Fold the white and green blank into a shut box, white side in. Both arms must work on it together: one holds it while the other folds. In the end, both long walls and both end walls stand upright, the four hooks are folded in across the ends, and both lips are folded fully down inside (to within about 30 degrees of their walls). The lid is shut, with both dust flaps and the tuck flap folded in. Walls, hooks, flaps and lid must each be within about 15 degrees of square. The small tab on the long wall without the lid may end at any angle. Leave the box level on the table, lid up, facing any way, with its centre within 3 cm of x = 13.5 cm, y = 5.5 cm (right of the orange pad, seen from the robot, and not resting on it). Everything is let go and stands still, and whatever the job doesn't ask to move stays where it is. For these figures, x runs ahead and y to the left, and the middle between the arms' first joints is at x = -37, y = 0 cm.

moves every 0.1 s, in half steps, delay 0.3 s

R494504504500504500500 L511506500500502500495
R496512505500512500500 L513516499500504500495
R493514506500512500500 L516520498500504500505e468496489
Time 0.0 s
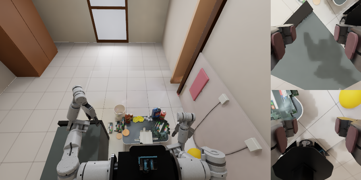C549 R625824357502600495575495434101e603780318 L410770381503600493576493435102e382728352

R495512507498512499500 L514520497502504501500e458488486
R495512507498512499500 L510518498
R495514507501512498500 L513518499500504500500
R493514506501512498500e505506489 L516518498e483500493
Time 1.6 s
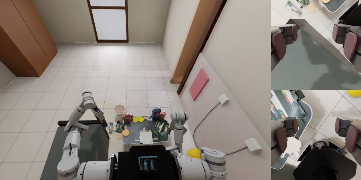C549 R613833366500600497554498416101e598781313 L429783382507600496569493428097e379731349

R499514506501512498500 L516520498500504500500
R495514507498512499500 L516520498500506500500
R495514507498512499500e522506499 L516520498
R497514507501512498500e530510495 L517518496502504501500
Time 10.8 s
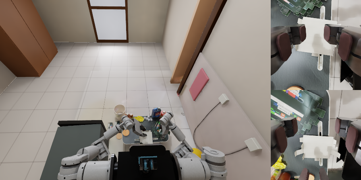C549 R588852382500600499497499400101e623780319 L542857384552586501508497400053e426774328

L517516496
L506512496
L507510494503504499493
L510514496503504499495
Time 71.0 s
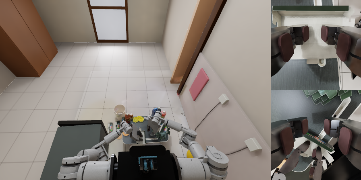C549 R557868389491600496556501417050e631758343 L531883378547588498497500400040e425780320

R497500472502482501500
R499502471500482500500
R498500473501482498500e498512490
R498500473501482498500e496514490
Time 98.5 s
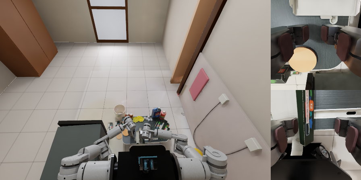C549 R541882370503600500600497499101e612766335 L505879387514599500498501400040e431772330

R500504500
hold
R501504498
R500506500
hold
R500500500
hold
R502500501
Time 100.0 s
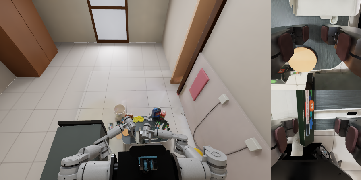C549 R541883370503600500600497499101e612766335 L505879387514599500498501400040e431772330

hold
hold
hold
R500502500
R500504500
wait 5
R500502500
hold
hold
hold
hold
L514472517
L527446533
L528458536501500498510
L524482525500500496510
L520490519
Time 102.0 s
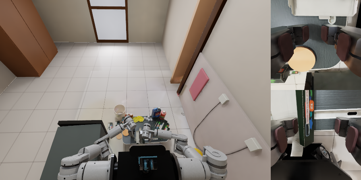C549 R541883370503600500600497499101e612766335 L507874389514599500498500400040e433770332

L517490520500500496500
L520490519e498480519
L514492517e500478520
L514494519502500496514
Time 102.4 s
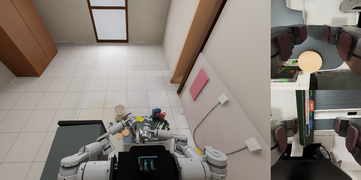C549 R541883370503600500600497499101e612766335 L512871394517599499498500400049e437764336

L520496519501500494514
L519498517
L517496516501500498500
L518496514500500496500
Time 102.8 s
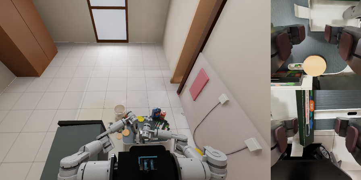C549 R541883370503600500600497499101e612766335 L515870397520598499498500400062e438761339

L514498513e502480516
L512498514e502480516
L506498511
L507502503501500498507
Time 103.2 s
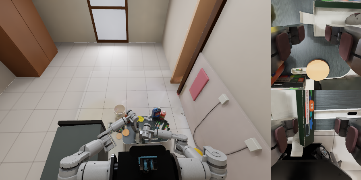C549 R541883370503600500600497499101e612766335 L520870400523597499498499400062e440758341

L513504501501500498509
L511506500
L508504501
L509502499
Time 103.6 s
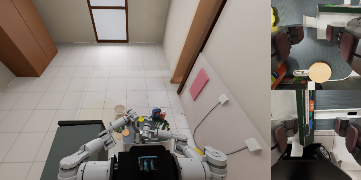C549 R541883370503600500600497499101e612766335 L521869402523597500498500400066e441755342

L509502499
L508504501501500498500
L506504501e496496505
L504504500
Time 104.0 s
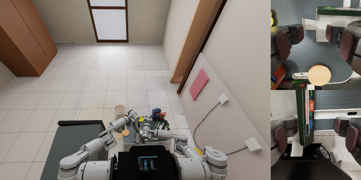C549 R541883370503600500600497499101e612766335 L523871401523597499498499400067e443754342

L501502503
L504502502
L504502500
L504500500
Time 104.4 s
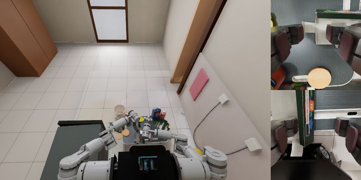C549 R541883370503600500600497499101e612766335 L524872401524597499498500400067e443754343

L504502500
L504502500
L504502500
L504502502499500497500
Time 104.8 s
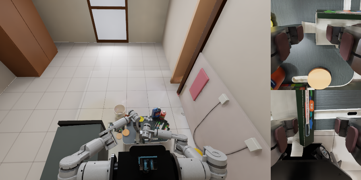C549 R541883370503600500600497499101e612766335 L525872401524597499498500400067e444753343

L504502500
L504502500
L504502502
L504500502
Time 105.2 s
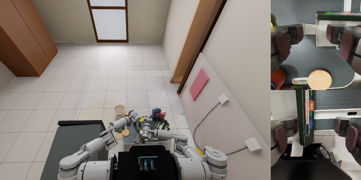C549 R541883370503600500600497499101e612766335 L526872401525597499498500400066e445753343

hold
hold
hold
hold
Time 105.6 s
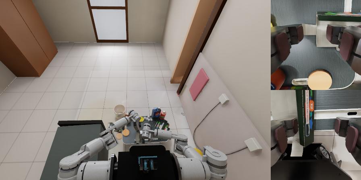C549 R541883370503600500600497499101e612766335 L527873401524597499498500400065e446752343

hold
hold
hold
hold
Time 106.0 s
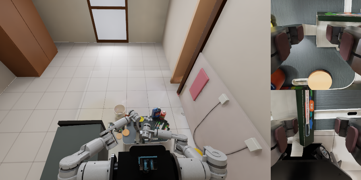C549 R541883370503600500600497499101e612766335 L527873402525597499498500400066e446752343

hold
hold
hold
hold
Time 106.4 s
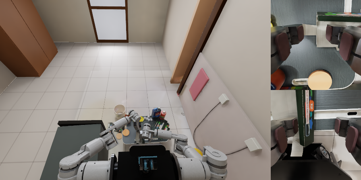C549 R541883370503600500600497499101e612766335 L527873402525597499498500400065e446752343

hold
hold
hold
hold
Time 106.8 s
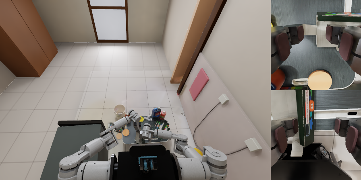C549 R541883370503600500600497499101e612766335 L527873402525597499498500400067e446752343

hold
hold
hold
hold
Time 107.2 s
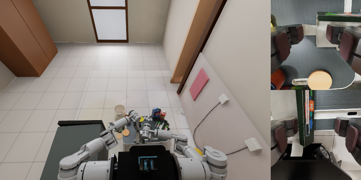C549 R541883370503600500600497499101e612766335 L527873402525597499498500400067e446752343

hold
hold
hold
hold
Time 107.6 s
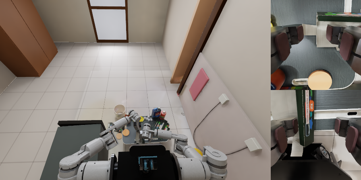C549 R541883370503600500600497499101e612766335 L527873402525597499498500400065e446752343

hold
hold
hold
hold
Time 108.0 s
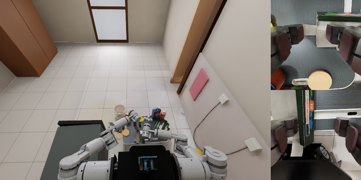C549 R541883370503600500600497499101e612766335 L527873402525597499498500400065e446752343

hold
hold
hold
hold
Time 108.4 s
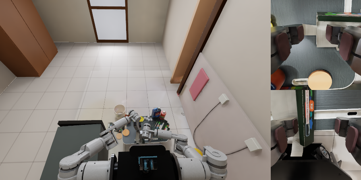C549 R541883370503600500600497499101e612766335 L527873402525597499498500400067e446752343

hold
hold
hold
hold
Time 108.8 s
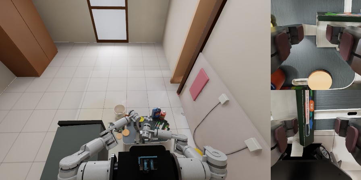C549 R541883370503600500600497499101e612766335 L527873402525597499498500400067e446752343

hold
hold
hold
hold
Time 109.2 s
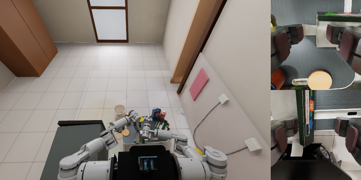C549 R541883370503600500600497499101e612766335 L527873402525597499498500400067e446752343

hold
hold
hold
hold
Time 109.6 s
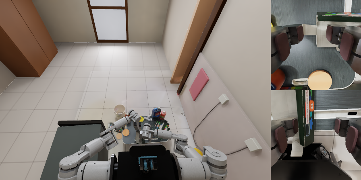C549 R541883370503600500600497499101e612766335 L527873402525597499498500400065e446752343

L501504498
L502508496
L501508498
L500502496
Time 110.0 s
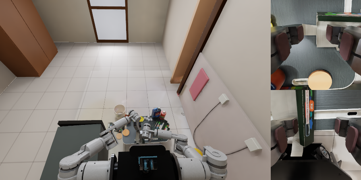C549 R541883370503600500600497499101e612766335 L527873402525597499498500400065e446752343

L501500494
L501500494
L500500496
L500500496
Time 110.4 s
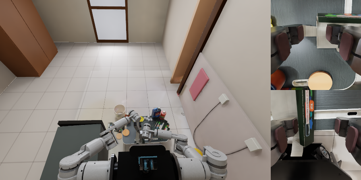C549 R541883370503600500600497499101e612766335 L528872401525597500498500400067e446753342

L500500496
L500502496
L500502496
L499500497
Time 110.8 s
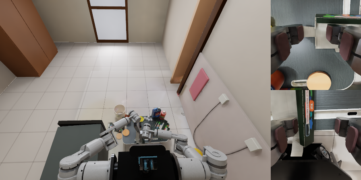C549 R541883370503600500600497499101e612766335 L528873400525597499498500400066e445754342

L500500496
L500502496
L500504496
L500502496
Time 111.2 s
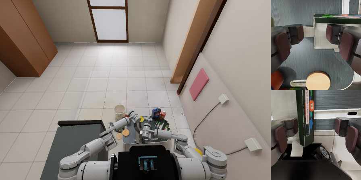C549 R541883370503600500600497499101e612766335 L528873400525597499498500400066e445754342

L500502496
L499502497
L500504496
L502504496
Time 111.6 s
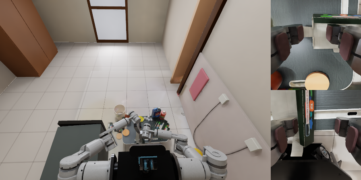C549 R541883370503600500600497499101e612766335 L528873399525597499498500400066e444755341

hold
hold
hold
hold
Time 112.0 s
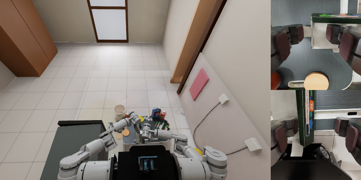C549 R541883370503600500600497499101e612766335 L528874398525597499498500400066e444756341

hold
L496496505
L492490509
L496494509
L499498508
L499500506
L502500505
L502500505
